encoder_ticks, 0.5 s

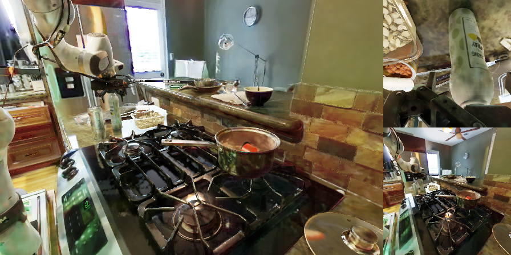R joints 35 15 18 -119 7 159 -25, 414 550 145, 16 43 -89, -94 35 0, 87. Camera 175 -537 387, 52 78 -35, 83 -56 -1
2446,2215,2248,695,2129,3854,1764,87

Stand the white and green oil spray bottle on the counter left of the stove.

2424,2115,2258,663,2179,3788,1730,87
